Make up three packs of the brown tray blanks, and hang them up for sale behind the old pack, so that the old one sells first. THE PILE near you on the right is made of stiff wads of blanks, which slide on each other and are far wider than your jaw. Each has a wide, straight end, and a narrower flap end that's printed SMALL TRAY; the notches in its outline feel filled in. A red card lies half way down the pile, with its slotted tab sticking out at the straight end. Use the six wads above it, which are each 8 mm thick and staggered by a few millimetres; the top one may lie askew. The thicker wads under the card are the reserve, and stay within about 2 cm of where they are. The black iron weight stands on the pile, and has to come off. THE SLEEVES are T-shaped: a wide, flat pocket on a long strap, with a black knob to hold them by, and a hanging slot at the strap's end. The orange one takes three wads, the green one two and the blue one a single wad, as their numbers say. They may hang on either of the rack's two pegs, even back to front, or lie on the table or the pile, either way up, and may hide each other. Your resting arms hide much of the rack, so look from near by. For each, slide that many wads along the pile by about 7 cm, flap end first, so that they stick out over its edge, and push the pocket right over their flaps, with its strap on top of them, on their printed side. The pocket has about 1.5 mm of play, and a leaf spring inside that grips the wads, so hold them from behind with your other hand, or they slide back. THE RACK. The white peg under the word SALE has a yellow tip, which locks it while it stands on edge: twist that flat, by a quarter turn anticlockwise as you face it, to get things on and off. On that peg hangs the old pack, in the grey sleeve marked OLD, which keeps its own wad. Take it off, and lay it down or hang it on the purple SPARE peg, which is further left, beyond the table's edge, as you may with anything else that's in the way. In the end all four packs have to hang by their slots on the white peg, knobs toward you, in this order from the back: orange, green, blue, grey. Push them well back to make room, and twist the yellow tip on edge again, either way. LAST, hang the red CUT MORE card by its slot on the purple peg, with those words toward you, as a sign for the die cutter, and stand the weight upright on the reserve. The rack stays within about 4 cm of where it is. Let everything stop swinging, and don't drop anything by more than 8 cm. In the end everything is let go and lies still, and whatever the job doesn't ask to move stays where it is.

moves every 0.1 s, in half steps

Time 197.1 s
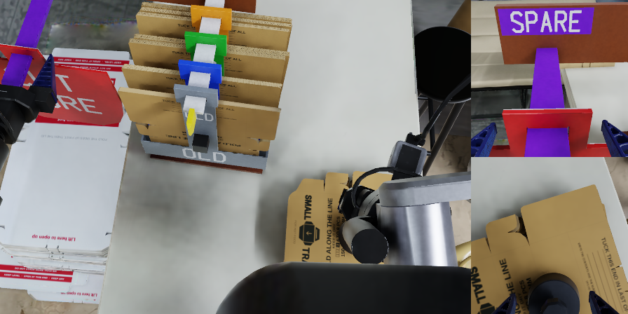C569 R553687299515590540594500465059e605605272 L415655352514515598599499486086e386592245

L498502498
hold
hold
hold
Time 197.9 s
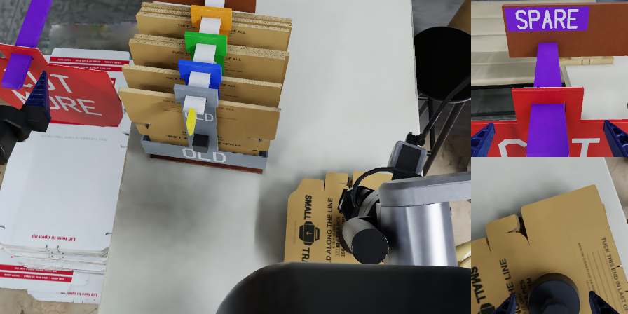C569 R553687299515590540594500465059e605605272 L414654344513515598599499487089e385589239

L496500474
L495496472
L493498471
L496498476
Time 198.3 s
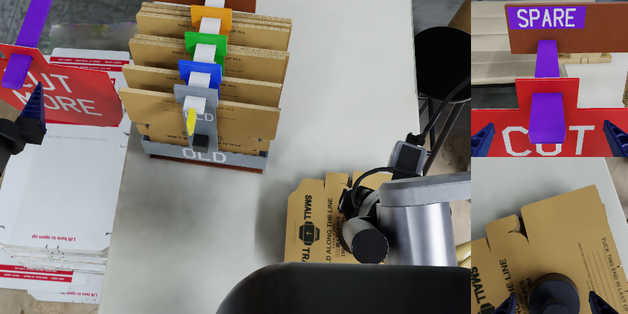C569 R553687299515590540594500465059e605605272 L413653338514515598599499487089e384586237

L495500481
L497500484
L496500487
L496500487
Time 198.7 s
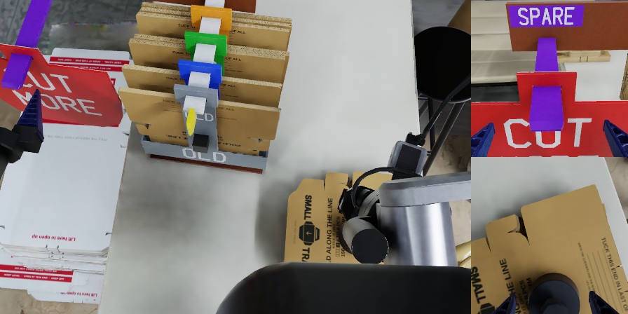C569 R553687299515590540594500465059e605605272 L413653335514515598599499486089e384585235

L496500487
L496500487
L497500492
L497500496
